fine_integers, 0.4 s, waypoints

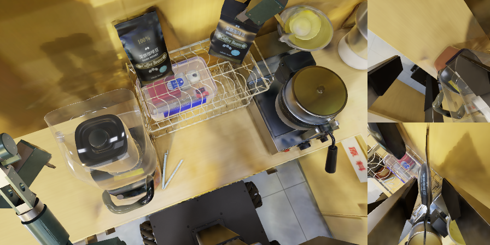R 628 -239 480, 30 29 -91, 70 -72 0, 34. L 427 427 311, 0 3 -100, 66 -75 -2, 80. Camera 232 78 1070, 27 -10 -96, -34 -94 0
62782,-23918,48014,-27047,-10974,-5875,3373,42691,42726,31114,-29134,-11030,-110,7995

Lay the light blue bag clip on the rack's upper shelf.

58344,-23971,53751,-27041,-10971,-5930,3342,42691,42726,31113,-29134,-11030,-110,7995
